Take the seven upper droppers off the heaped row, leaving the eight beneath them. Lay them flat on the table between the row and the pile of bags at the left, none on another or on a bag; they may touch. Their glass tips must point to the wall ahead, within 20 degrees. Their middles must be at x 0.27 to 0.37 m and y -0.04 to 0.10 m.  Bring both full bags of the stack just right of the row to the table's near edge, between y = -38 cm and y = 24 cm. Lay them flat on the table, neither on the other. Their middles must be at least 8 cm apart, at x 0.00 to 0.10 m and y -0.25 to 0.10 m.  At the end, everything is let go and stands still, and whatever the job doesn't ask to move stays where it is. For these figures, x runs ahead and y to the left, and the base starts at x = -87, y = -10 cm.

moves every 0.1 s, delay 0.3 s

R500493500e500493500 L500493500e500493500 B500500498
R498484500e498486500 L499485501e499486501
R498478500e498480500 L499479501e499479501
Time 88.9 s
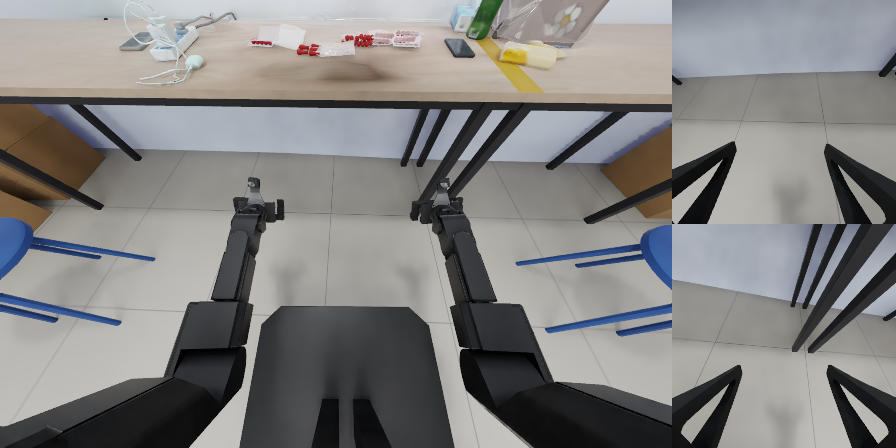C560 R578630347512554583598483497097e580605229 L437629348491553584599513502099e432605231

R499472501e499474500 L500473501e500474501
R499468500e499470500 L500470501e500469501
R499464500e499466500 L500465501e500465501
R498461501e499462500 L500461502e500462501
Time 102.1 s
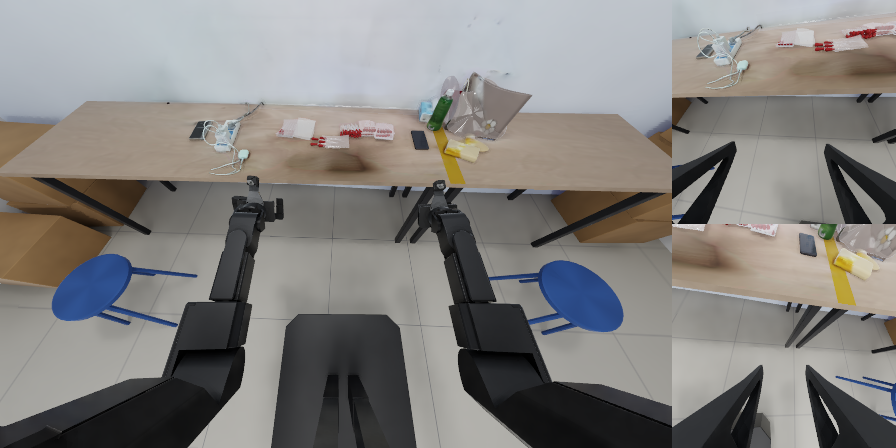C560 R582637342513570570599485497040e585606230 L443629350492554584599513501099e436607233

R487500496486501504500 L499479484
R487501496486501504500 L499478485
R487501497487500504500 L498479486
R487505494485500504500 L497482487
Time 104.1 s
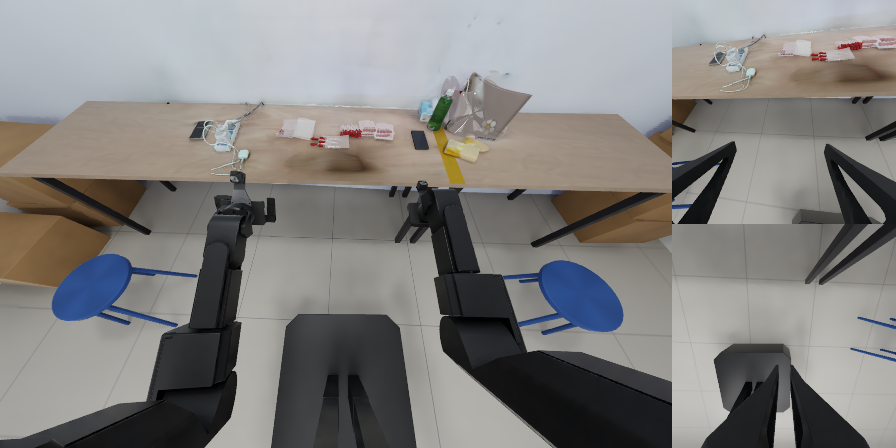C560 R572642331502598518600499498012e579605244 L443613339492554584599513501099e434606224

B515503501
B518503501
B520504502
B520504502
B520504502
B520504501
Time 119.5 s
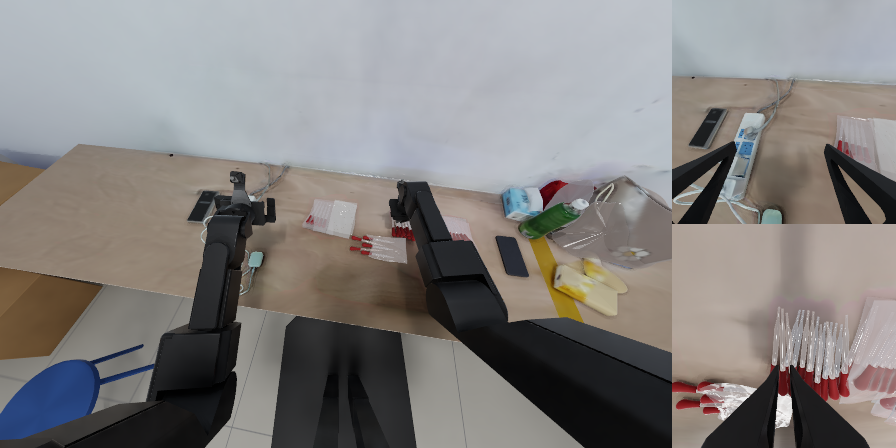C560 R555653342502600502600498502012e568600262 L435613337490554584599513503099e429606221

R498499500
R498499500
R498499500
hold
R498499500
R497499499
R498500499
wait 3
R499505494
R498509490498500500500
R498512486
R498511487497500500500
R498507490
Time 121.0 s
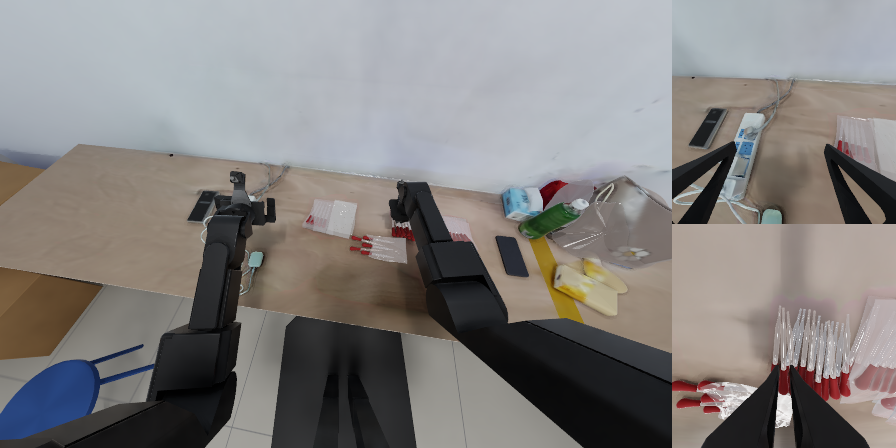C560 R554654341502600502600498502012e568601262 L435613337490554584599513503099e429606221

R498506492
R498506492
R498505494
R498505494
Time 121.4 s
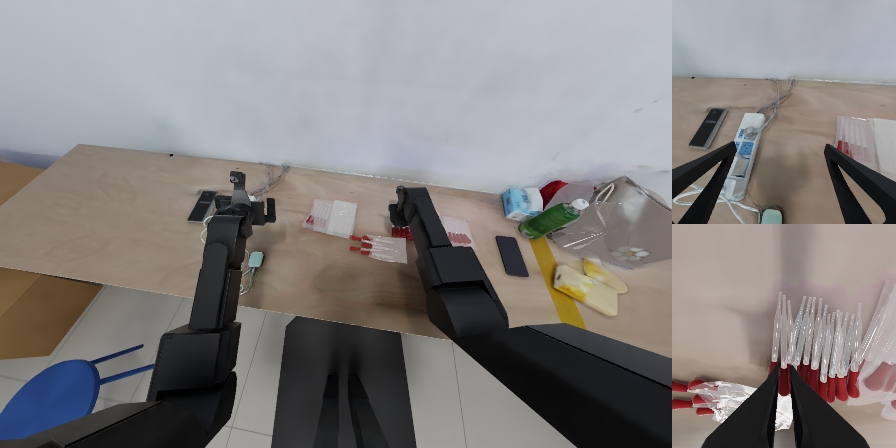C560 R554656338502600501600498502012e568602259 L435613337490554584599513503099e429606221

R498505495
R498505495
R499505495
R499504495
hold
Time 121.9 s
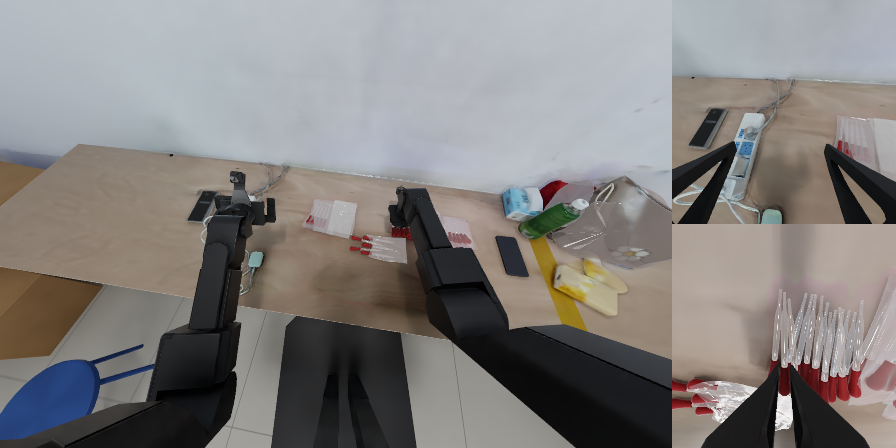C560 R554656337502600501600498502012e568602259 L435613337490554584599513503099e429606221

R499497503
R499497503
R499497503
R499497503
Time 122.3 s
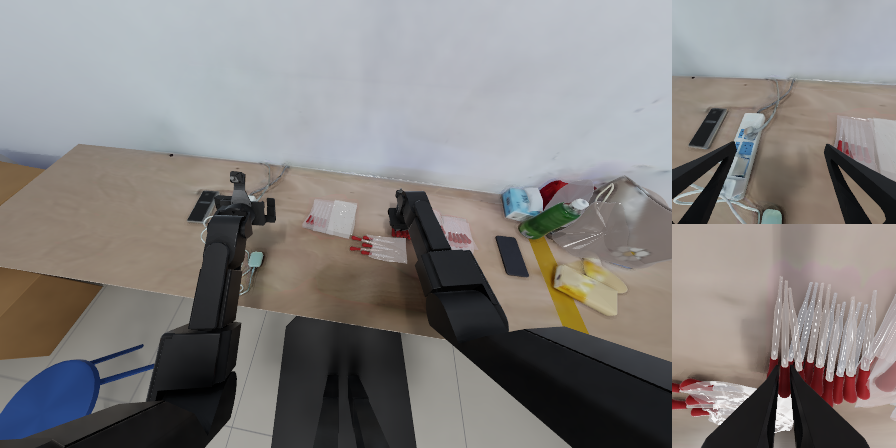C560 R554658335501600499600499502012e568602258 L435613337490554584599513503099e429606221

R499497503
R499498501
R499498502
R500498502e504498503
R500498501
R501498501
R502499501
R502499501
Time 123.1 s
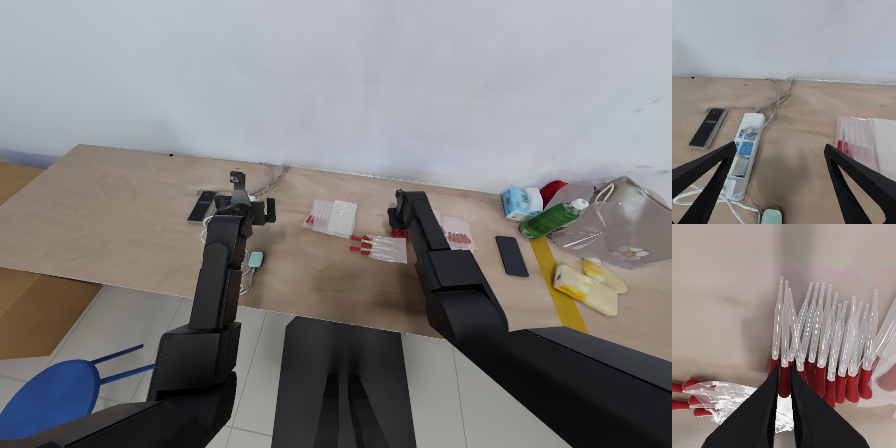C560 R553658335501600499600499501012e568602258 L435613337490554584599513503099e429606221

R502499501
hold
hold
hold
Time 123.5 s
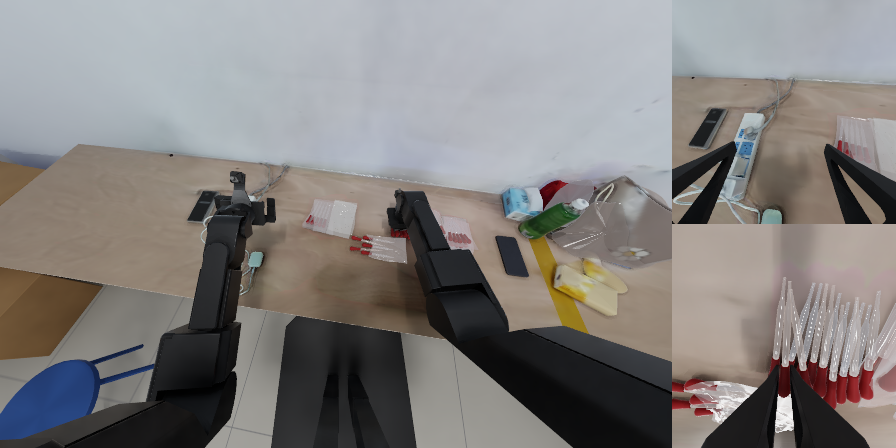C560 R553658335501600499600499502012e568602258 L435613337490554584599513503099e429606221

hold
hold
R501499500500500500495
R501499500500500500495
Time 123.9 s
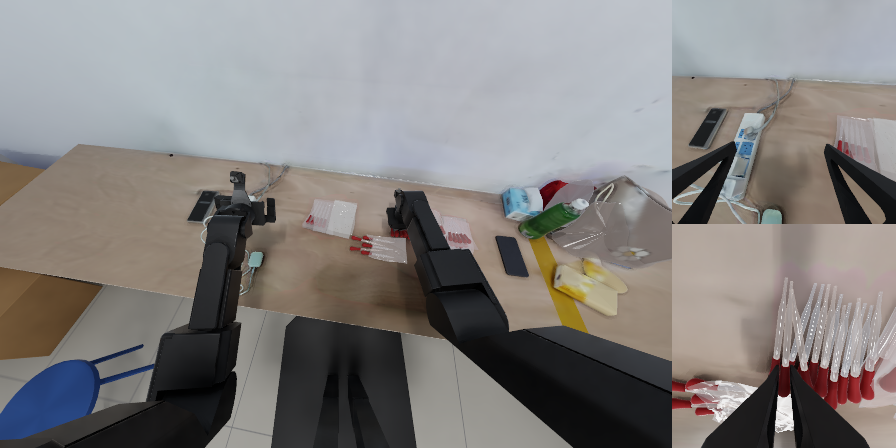C560 R553658335501600499600499502012e568602258 L435613337490554584599513503099e429606221

R501499500500500500495
R500499500500500500495
R500499500500500500495
R499499500500500500495
R499499500500500500495
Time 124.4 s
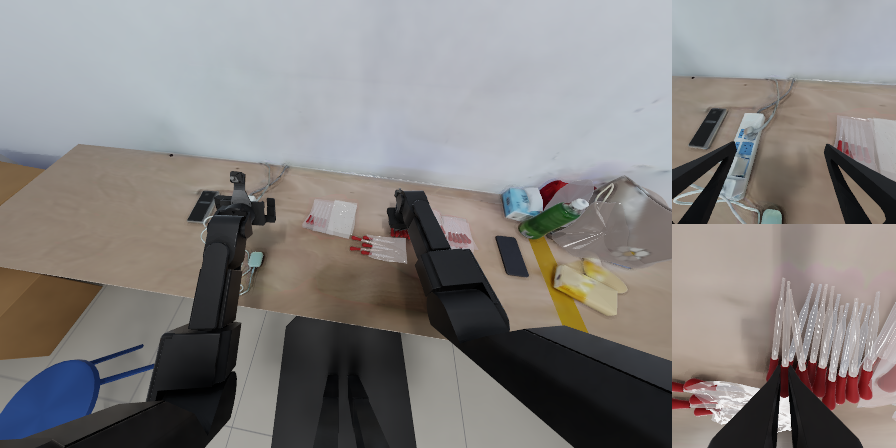C560 R553658335501600499600499502007e569602258 L435613337490554584599513503099e429606221

R499499500500500500495
R499499500500500500508
R499494506
R499489512
R499479509
R499474500
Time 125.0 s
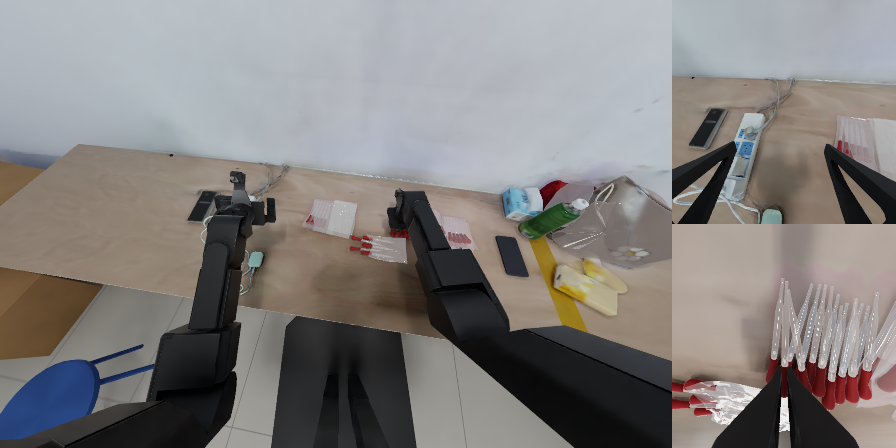C560 R553658336501600499600499502005e569602258 L435613337490554584599513503099e429606221

R499475495
R500479492
R516490493501496493500
R512492502502496494500
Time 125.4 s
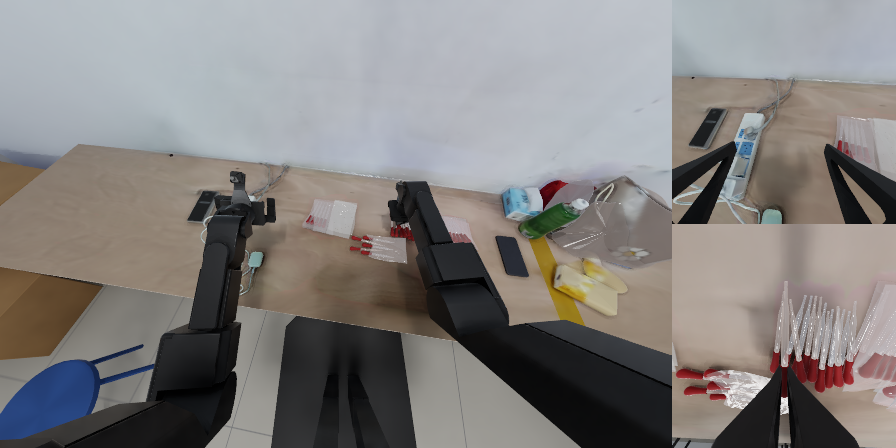C560 R551650338498600498600502500005e571600261 L435613337490554584599513503099e429606221

R493494504
R490496502
R494496502
R495496502
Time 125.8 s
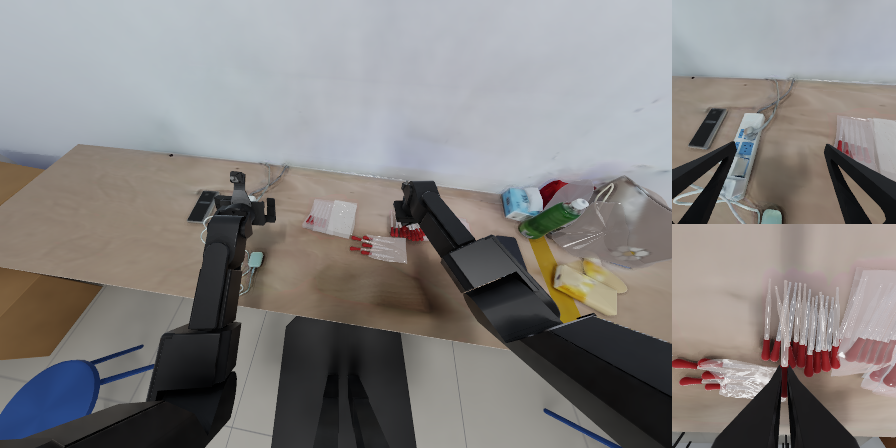C560 R556648335502600497600498501005e586595264 L435613337490554584599513503099e429606221

R496497502
R497497501
R500498501
hold
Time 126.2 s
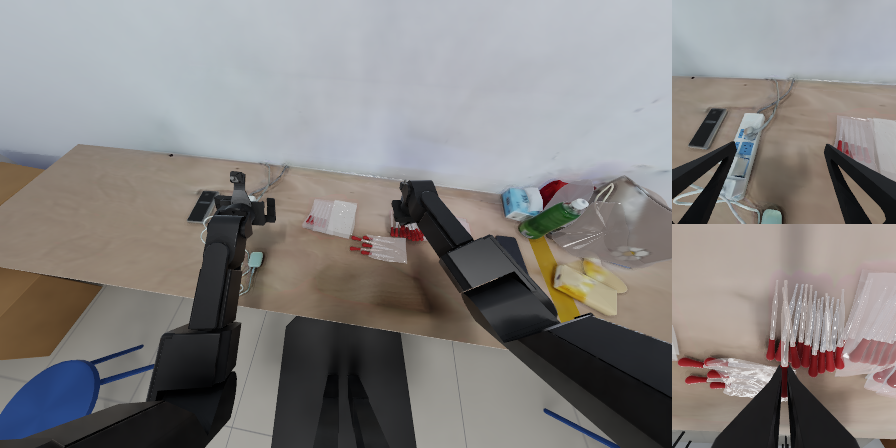C560 R554647335502600498600498501005e585595264 L435613337490554584599513503099e429606221

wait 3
R496500501501501500500
R492501502
R480502504502502501500
R473503507503503500500e486498511
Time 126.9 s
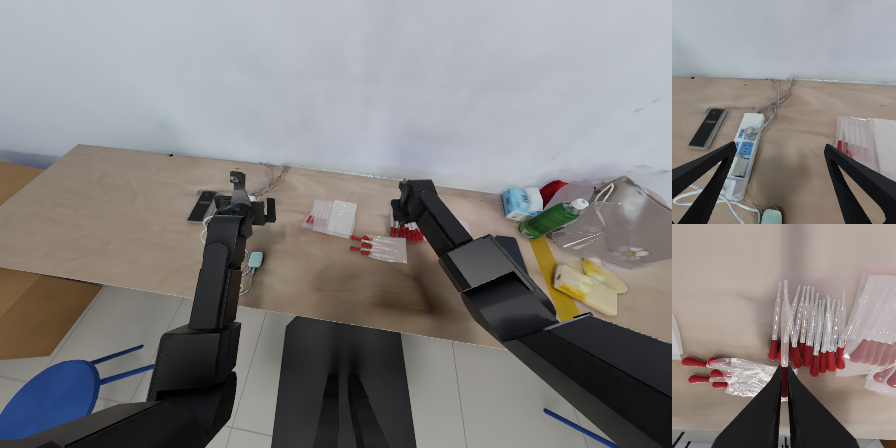C560 R554647336502600499600498501005e584595265 L435613337490554584599513503099e429606221

R461505509504504500500e477498515
R458506511504504499500
R450509510504505500500
R449511510504505500500
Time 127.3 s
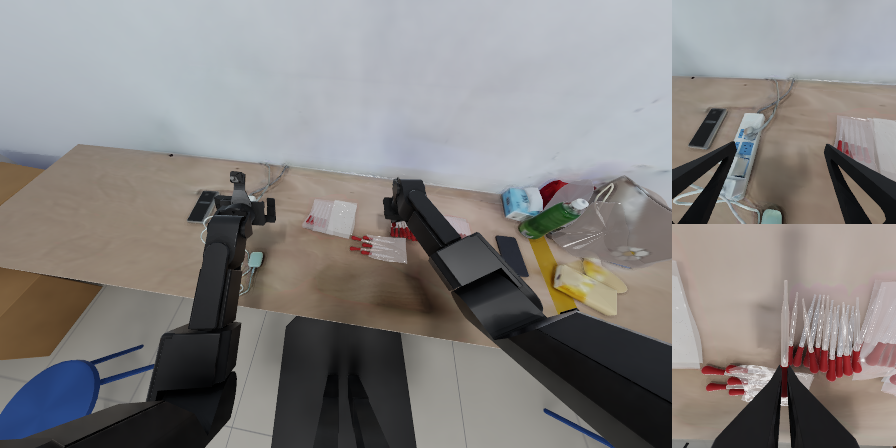C560 R546647339502600504600498496005e579595267 L435613337490554584599513503099e429606221

R460519506502503500500
R471525503500502499500
R486526498497502499500
R494524496497502499500e491494509
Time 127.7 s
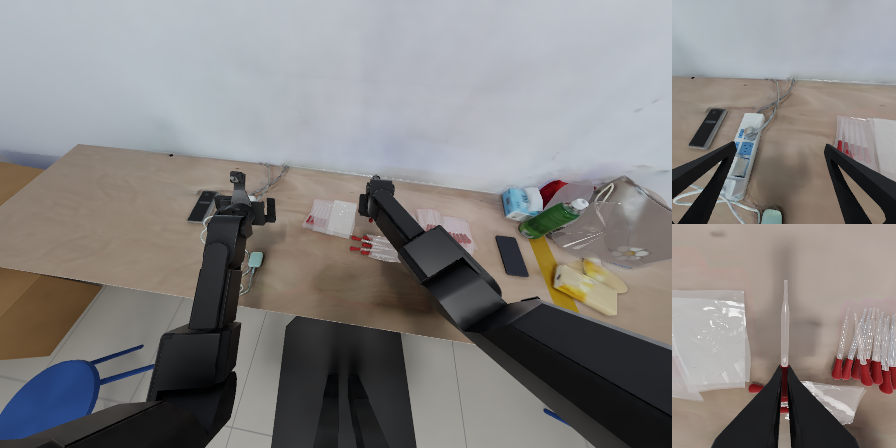C560 R526649345502599513599500489005e564596272 L435613337490554584599513503099e429606221

R497517498e497494508
R500512500
R499508499
R496505497
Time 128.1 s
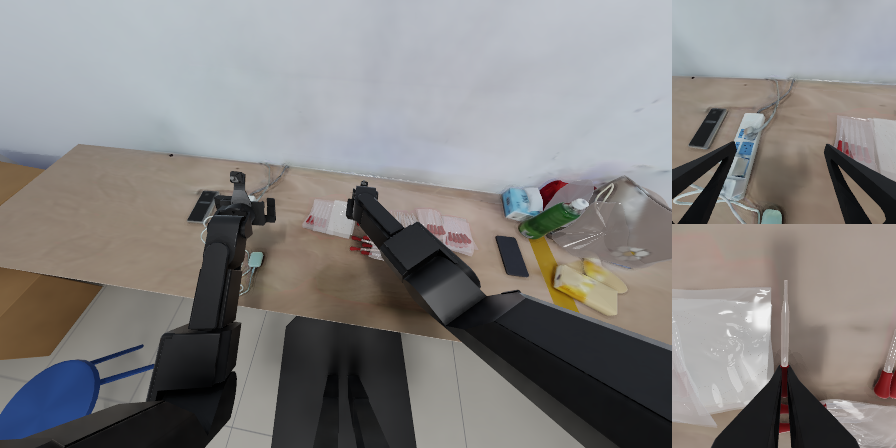C560 R518657345502599514599500487005e556594275 L435613337490554584599513503099e429606221

R497502497
R500502498
R500501499
R500501499
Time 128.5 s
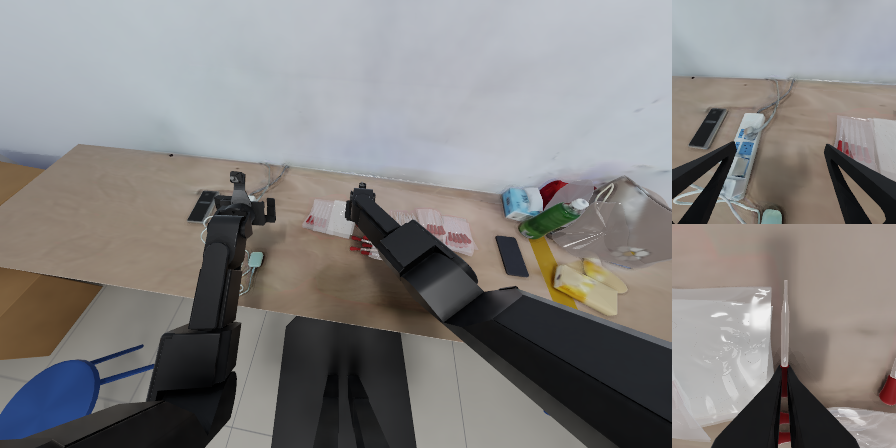C560 R518660346504599514599498487005e555593277 L435613337490554584599513503099e429606221

R500502498
R500501498
R500501499499500500514
R500501499499500500507
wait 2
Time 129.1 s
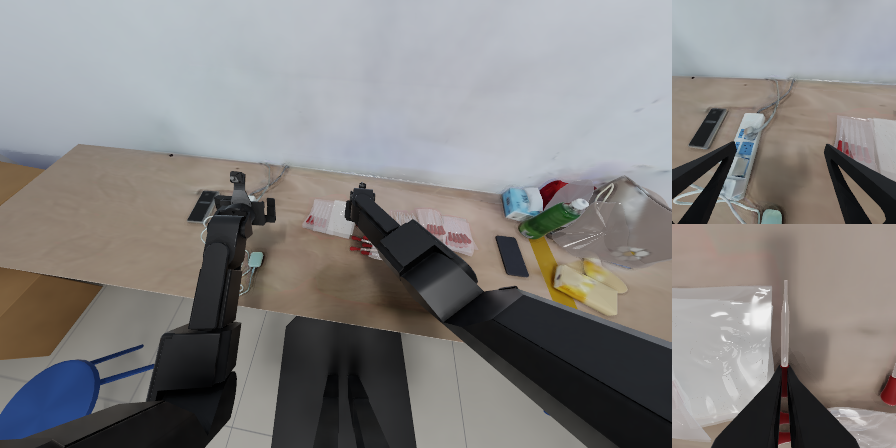C560 R518660346504599513599498487007e555593277 L435613337490554584599513503099e429606221

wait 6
R500495504
R500492508
R502482519500498500500
R504474526499496500500
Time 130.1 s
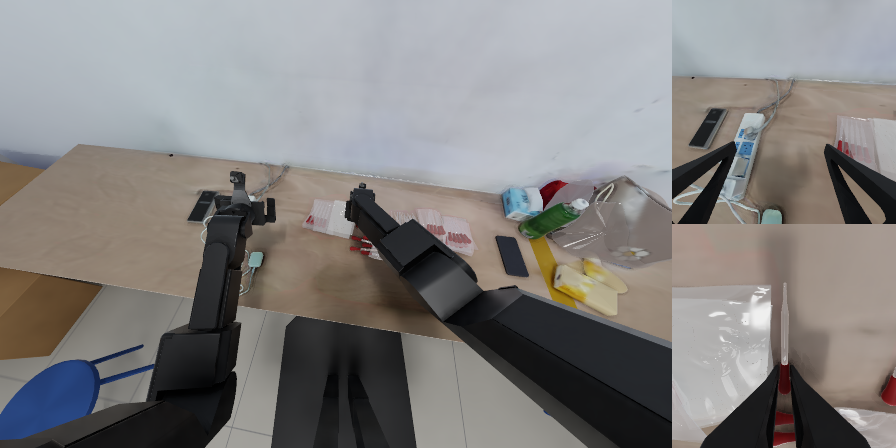C560 R518660346504599512599498487013e555593278 L435613337490554584599513503099e429606221

R527478517499492499500
R549487503498489499500
R570500489497490498500
R571506481496490497500
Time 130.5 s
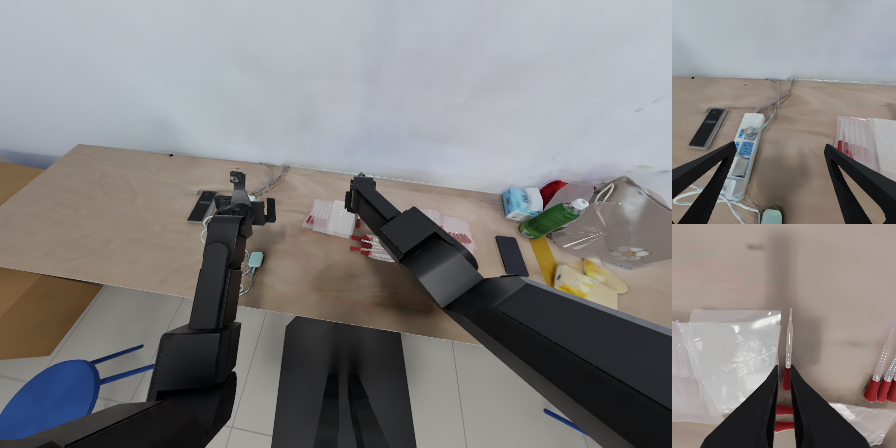C560 R517652352501599511600499493013e557589282 L435613337490554584599513503099e429606221

R561505477496489498500e558497481
R556501480497489499500e554492484
R552503482499492497500
R541510477499497499500
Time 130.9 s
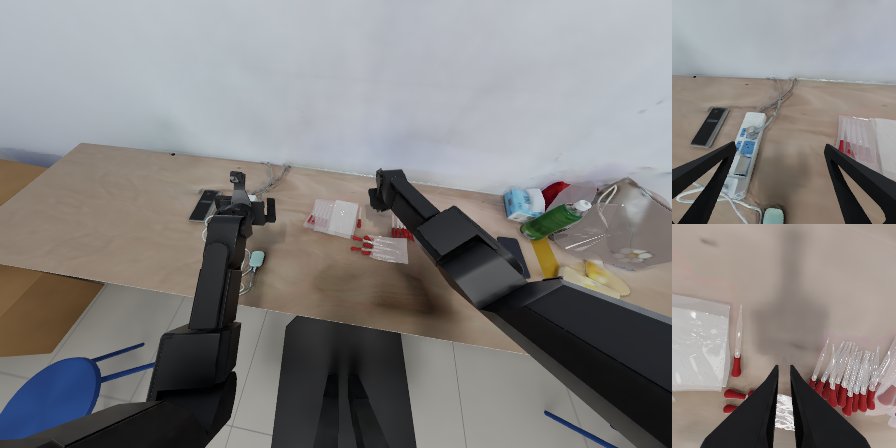C560 R539650350500600505600499509013e575588280 L435613337490554584599513503099e429606221

R519516475
R507515478
R501507488
R502502494e505498498
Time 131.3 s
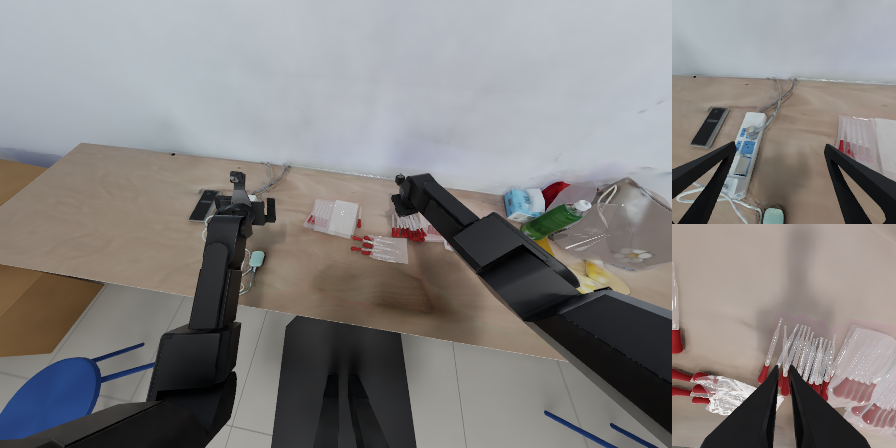C560 R557651344502600504598497519013e591586274 L435613337490554584599513503099e429606221

R503502495e505497499
R506502496
R507500498
R506500498
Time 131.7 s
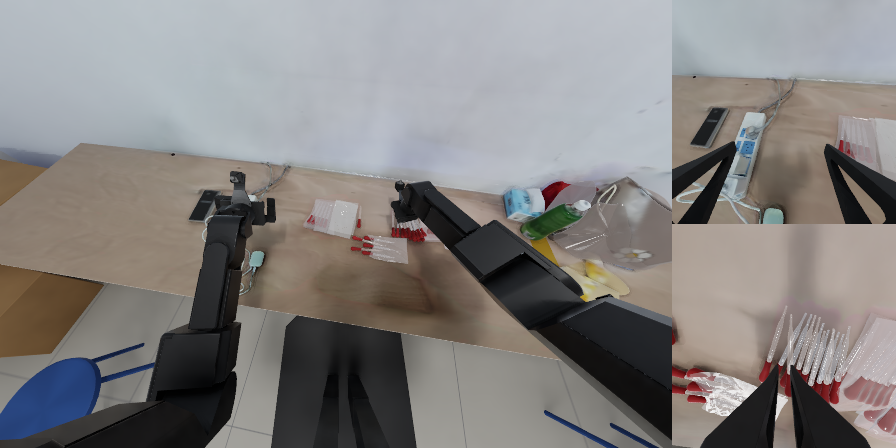C560 R556653341500600503598500519013e592587272 L435613337490554584599513503099e429606221

R504500498
R502500498
hold
R501501498
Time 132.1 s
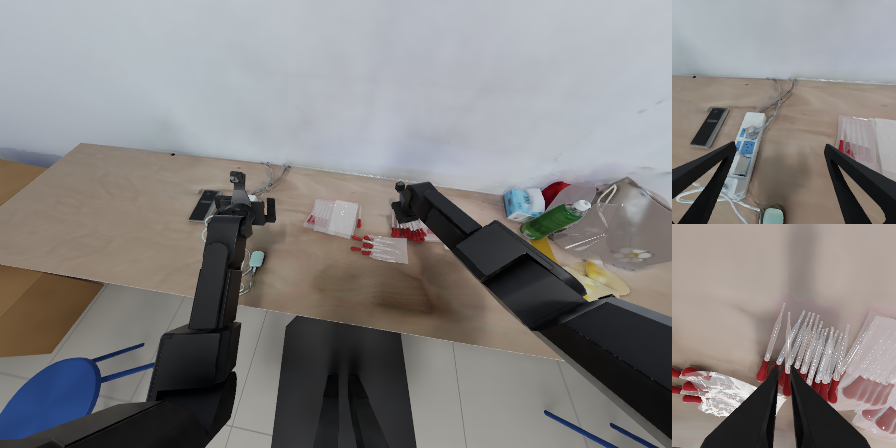C560 R557653341501600503598499520013e593587272 L435613337490554584599513503099e429606221

R501501498
R501501498
R500501498
R500501498
R500501498
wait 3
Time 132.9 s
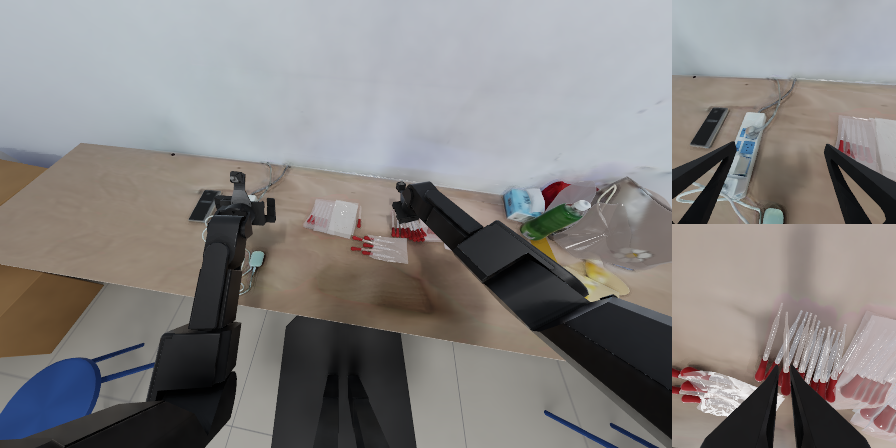C560 R557653341501600504598499519013e593587271 L435613337490554584599513503099e429606221

hold
R503500499
R506500499
R506500499
R502499499
hold
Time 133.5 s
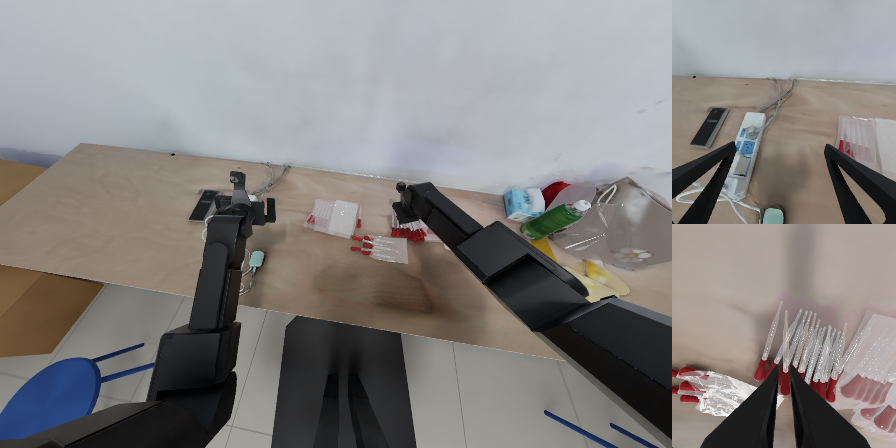C560 R558653340501600503598498519013e594587271 L435613337490554584599513503099e429606221

R498498501e501496503
Re501496503
R501497503
R500496504
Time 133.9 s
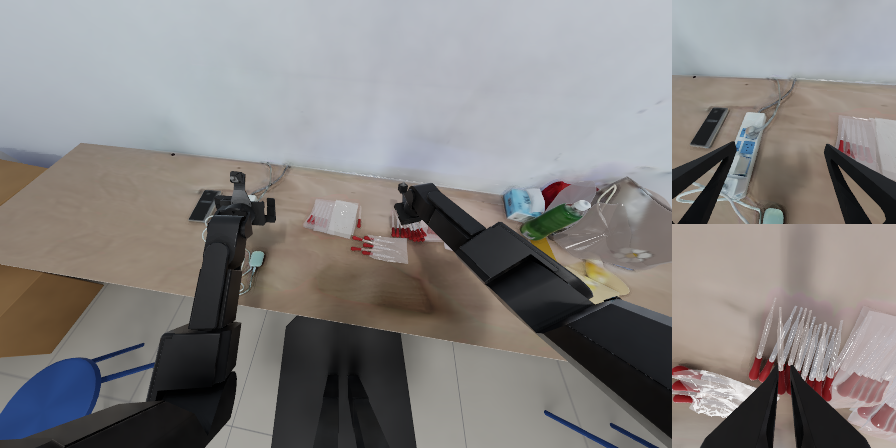C560 R559654339501600503598498519013e594586271 L435613337490554584599513503099e429606221

R500497503
R500497503
R500497503
R500497503
R500497503
R500497502
R500498501
hold
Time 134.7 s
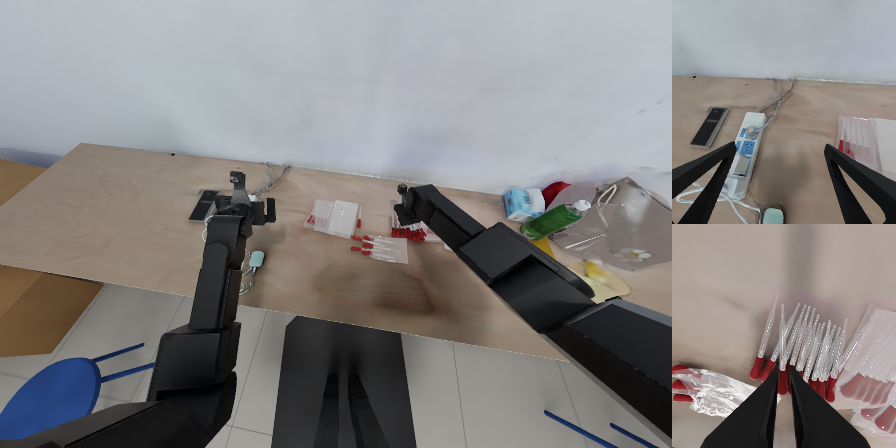C560 R559654339501600503598499520013e595586271 L435613337490554584599513503099e429606221

hold
R500503496498501500500
R500507492
R499510488497500500500
R499512484496500500500
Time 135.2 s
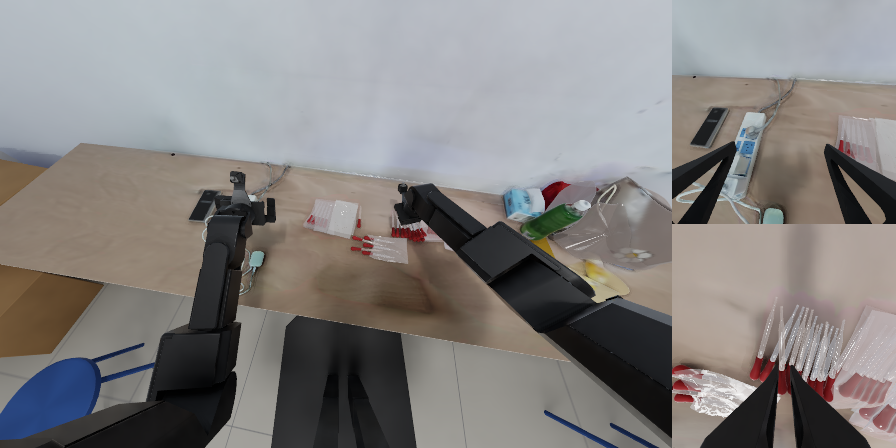C560 R559654339501600503598498519013e595586271 L435613337490554584599513503099e429606221

R499512485496500500500
R499513484496500500500e504498499
R499511486496500500500e504497499
R504506492498499498500
R500503496
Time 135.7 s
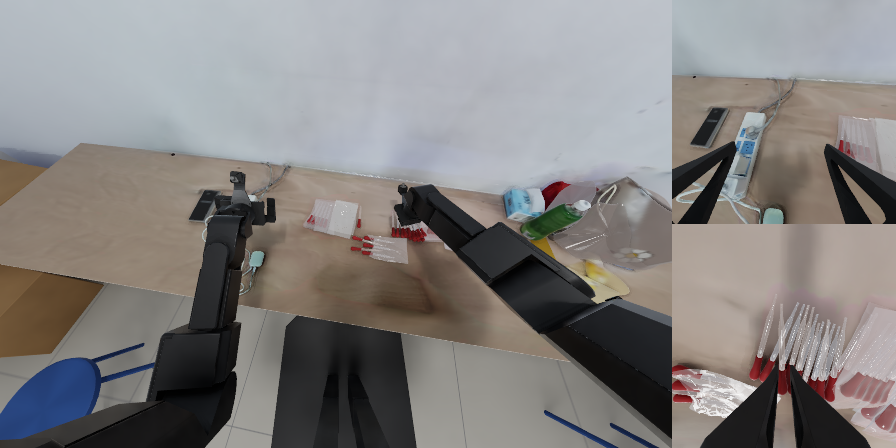C560 R559655338500600502598499518013e595586271 L435613337490554584599513503099e429606221

R500503496
R500504496
R500504496
R499503496
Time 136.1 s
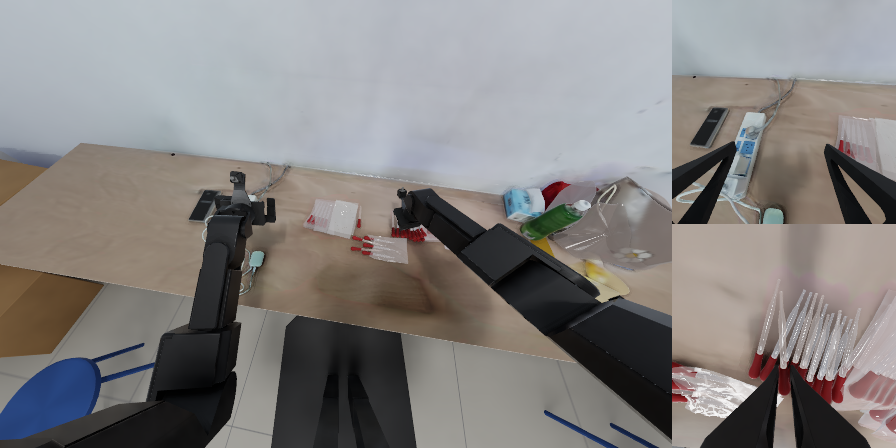C560 R559657336501600500598499519013e596585271 L435613337490554584599513503099e429606221

R499502497
R499501498
R499501498
R500501498
R500501498
R500501498
R500501498
R501501498
R501501498
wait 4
R500501498
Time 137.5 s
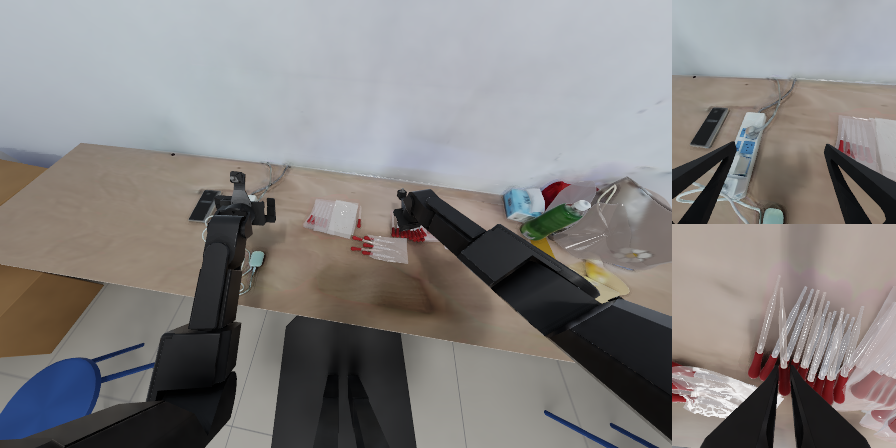C560 R559657335501600499598499519013e596586270 L435613337490554584599513503099e429606221

R500502497
R499502497500499500495
R499500499500499500495
R499498501501500500495
R499498501501500500495
R499499501501499500495
R499499501501500500495
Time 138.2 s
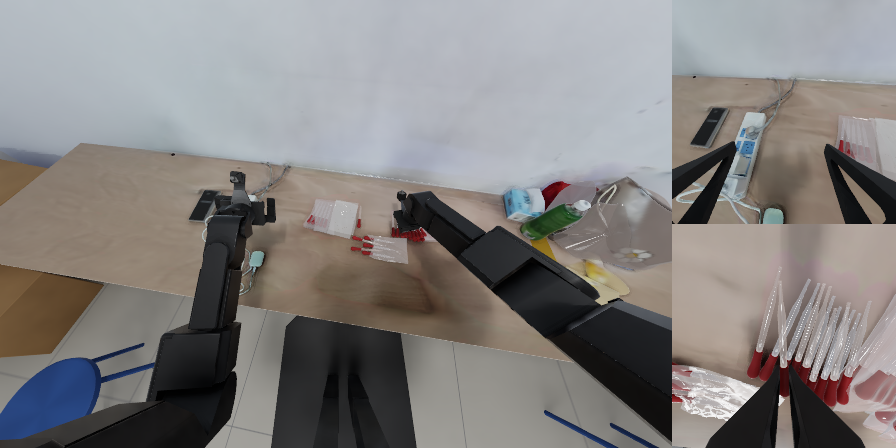C560 R559658334501600499598499519009e596586270 L435613337490554584599513503099e429606221

hold
hold
hold
R500495506500500500508
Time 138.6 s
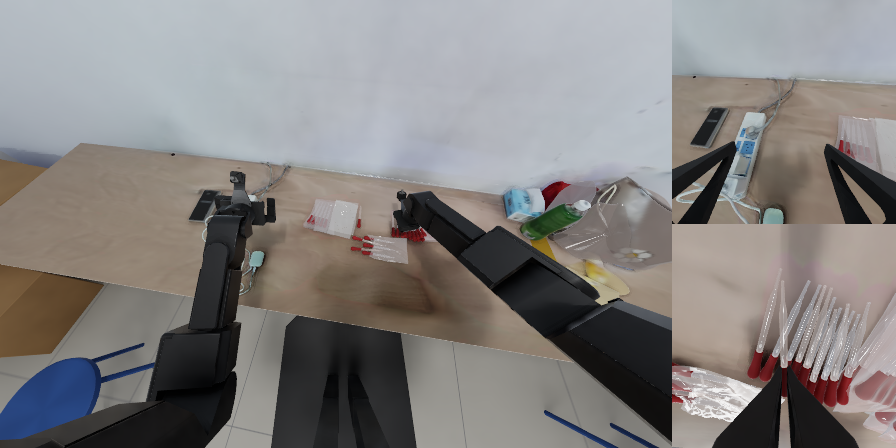C560 R559658334501600499598499519005e596586270 L435613337490554584599513503099e429606221

R500490512
R500478509
R502470505e514485507
R498467504503499501500e517484505
R503468504503498499500
R499477506503499501500
R496486507503498501500
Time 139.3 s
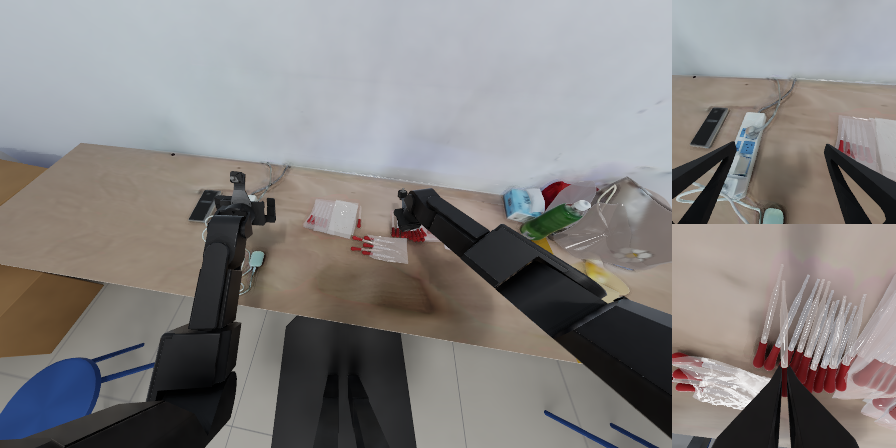C560 R559654333501600496598500517005e598584270 L435613337490554584599513503099e429606221

R500491507
R501493506
R501493507
R501493506
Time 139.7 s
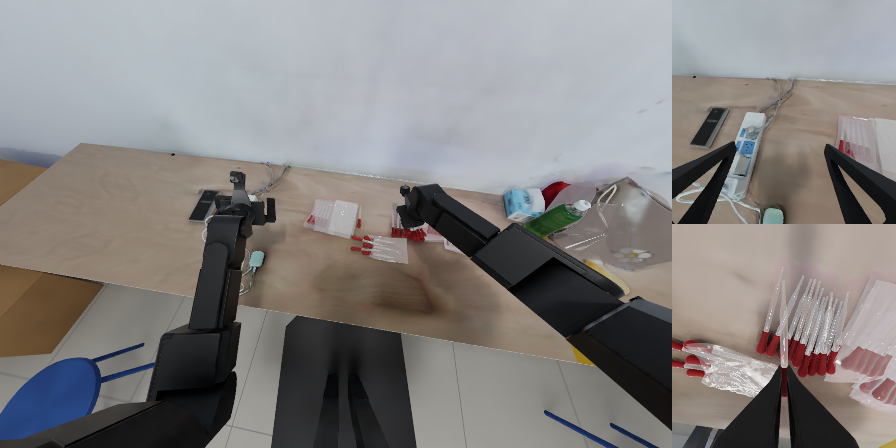C560 R559649332501600498598499519005e601582270 L435613337490554584599513503099e429606221

R501493506
R501494505
R500497502
hold
hold
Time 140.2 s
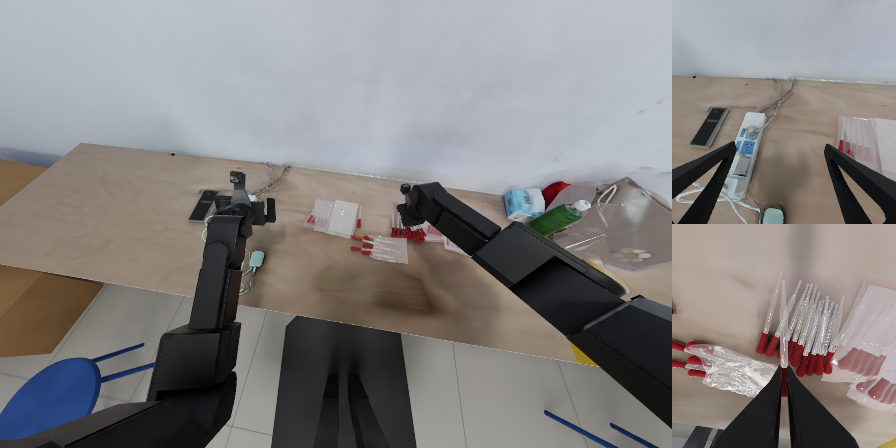C560 R559648334501600499598499519005e601582271 L435613337490554584599513503099e429606221

hold
R496499502500502500500
R491500503500503500500
R479501507501505501500
R467503509502507501500e477502517
R453505512502510501500e465504522
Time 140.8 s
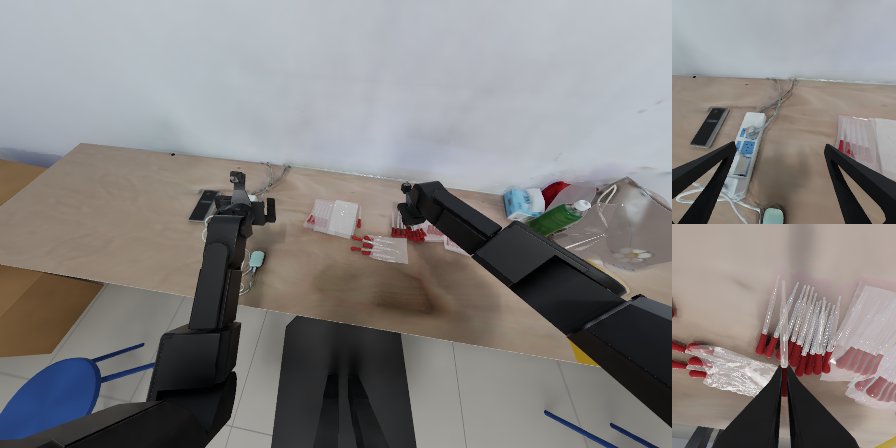C560 R560647334502600499599499517005e600582272 L435613337490554584599513503099e429606221

R451505514502511500500
R445507515502513501500
R444510513501514501500
R455517511501510501500
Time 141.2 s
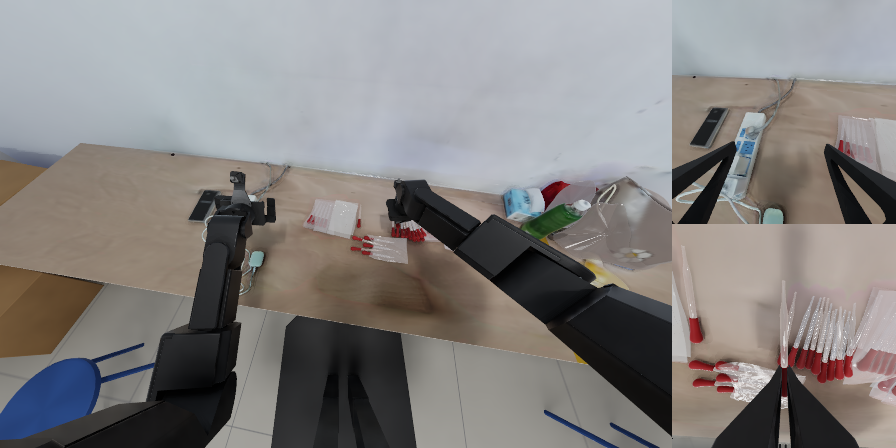C560 R548648338502600503600498503005e592583277 L435613337490554584599513503099e429606221

R465523508500506500500
R482524502498505499500
R492522499497503499500
R494516500
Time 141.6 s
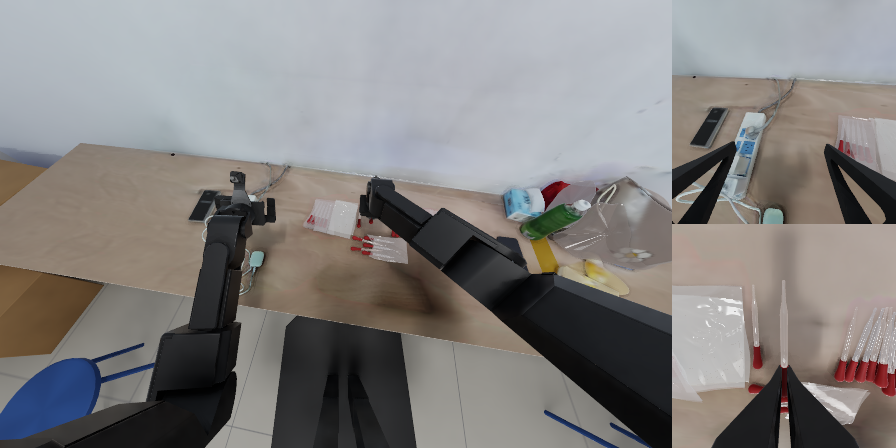C560 R527652344501600507599500489005e572586283 L435613337490554584599513503099e429606221

R494511500
R490505500
R490501500
R494500500
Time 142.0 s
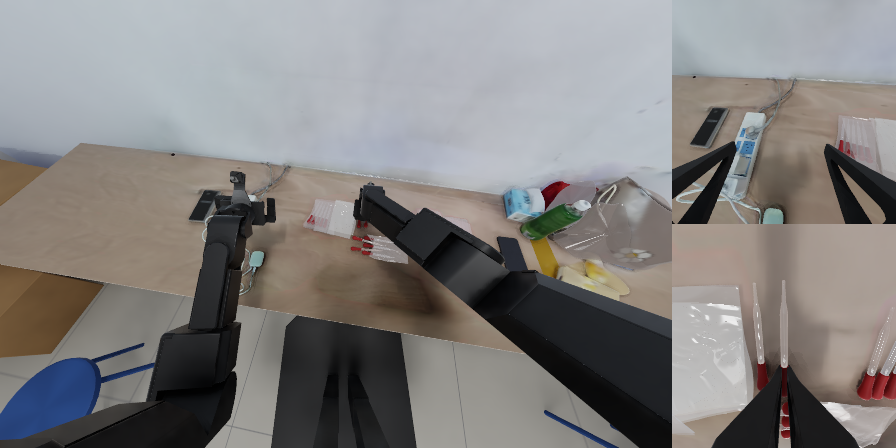C560 R525659345504600506599497486005e565587284 L435613337490554584599513503099e429606221

R495499500
R495500500
R495500500
R495500500
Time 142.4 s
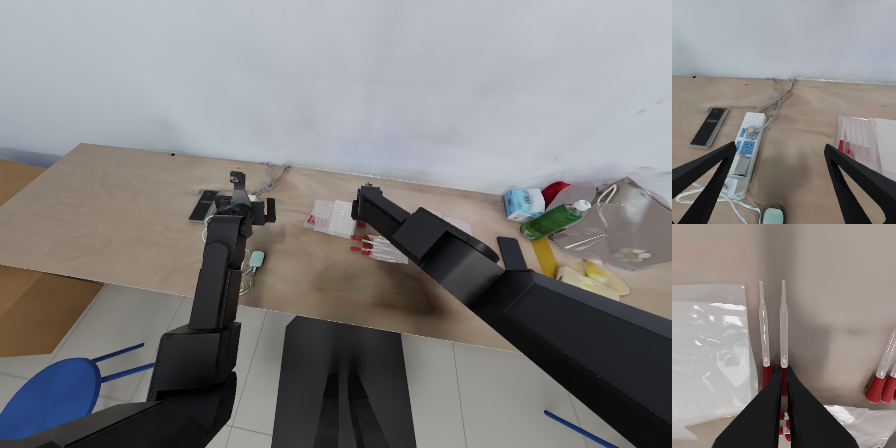C560 R524660345504600506599497486005e563587284 L435613337490554584599513503099e429606221

R495499500
R496499500500500501514
R498499500500500501507
hold
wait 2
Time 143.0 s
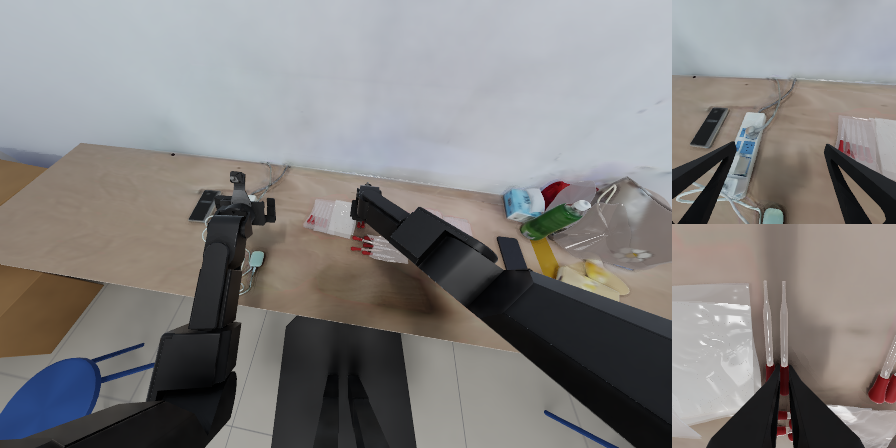C560 R523660345503600505599498486011e562587285 L435613337490554584599513503099e429606221

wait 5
R500496504
R500492508
R503480520
R506472529500499500500
R529477519501497499500
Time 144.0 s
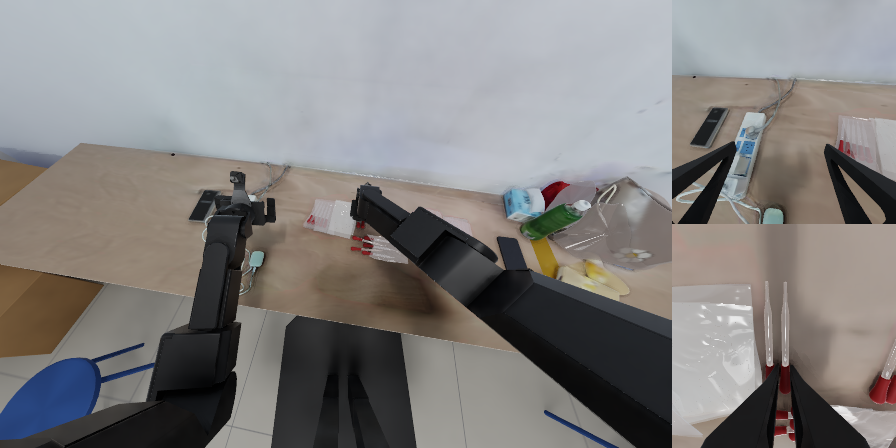C560 R522660345502600505599498486013e562586285 L435613337490554584599513503099e429606221

R551487502500496499500
R570500487499496498500
R573507480498497497500
R562506478498496499500
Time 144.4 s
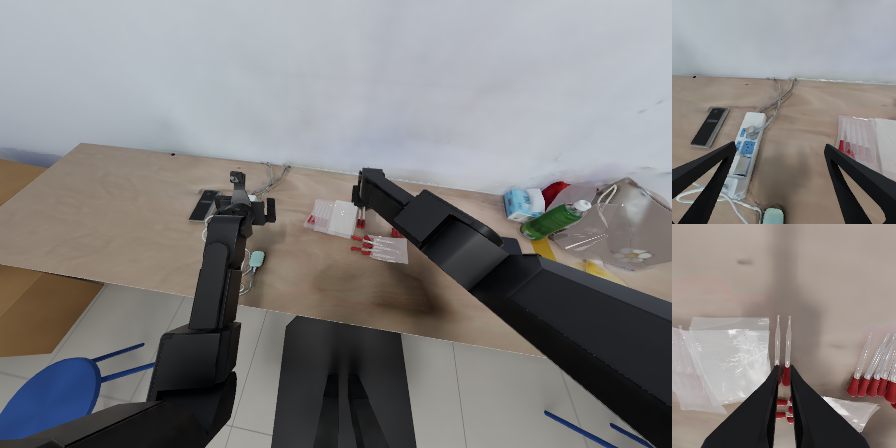C560 R525649354500600506600501491013e566581289 L435613337490554584599513503099e429606221

R555500482499495500500
R547502481499497500500
R543508478
R524514476
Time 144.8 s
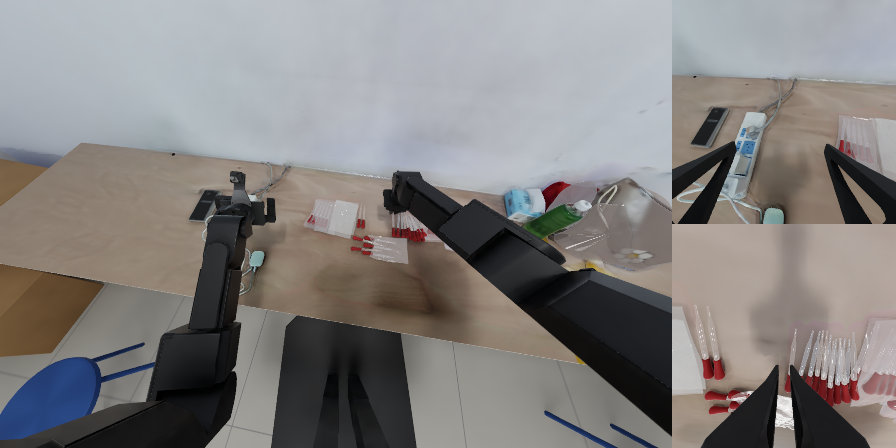C560 R551650349501600504600499497013e587581282 L435613337490554584599513503099e429606221

R510515478
R502509487e506499495
R502504493e505497499
R505502495499498497500
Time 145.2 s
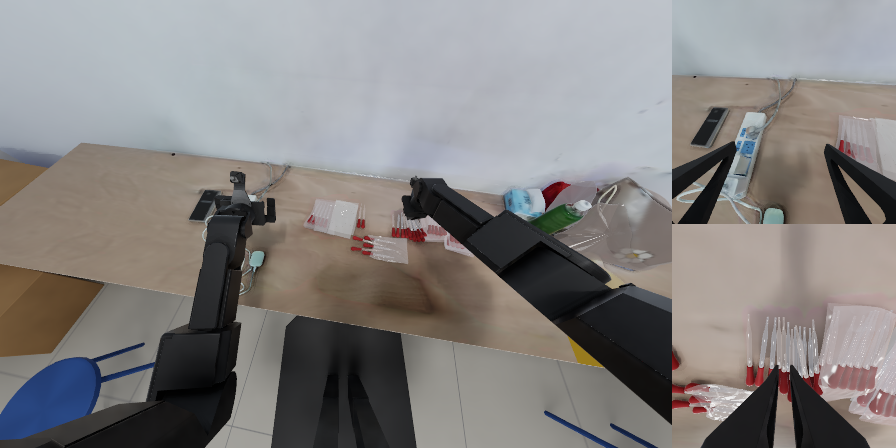C560 R565652343501600503600499498013e598581275 L435613337490554584599513503099e429606221

R507500498
R506500498
R506500499
R505499499
